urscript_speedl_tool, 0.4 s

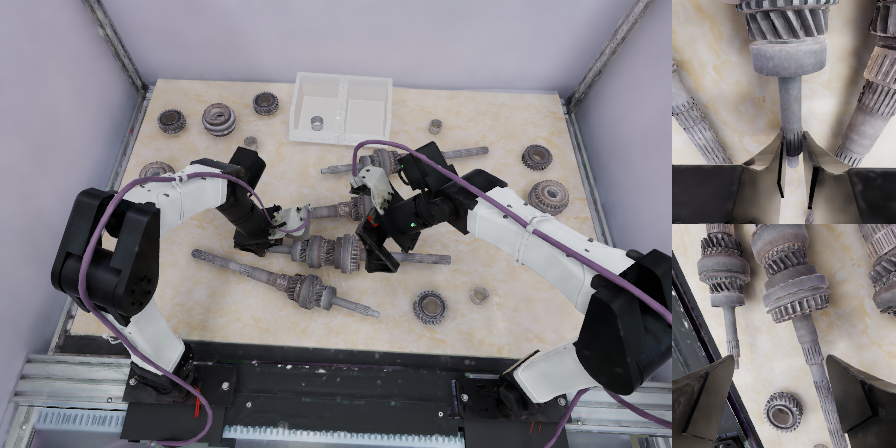R 82 716 322, -63 78 6, 42 27 87, 91. L -152 814 365, 40 91 -12, -12 -8 -99, 17. Camera 840, 0 89 46, 100 0 0

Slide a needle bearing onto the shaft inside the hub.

speedl(in_tool([-0.075, 0.030, -0.084, -0.19, -0.36, 0.51]), a=5) # right
rq_move(107) # right
speedl(in_tool([0.000, 0.000, 0.000, 0.00, 0.00, 0.00]), a=5) # left
rq_move(255) # left
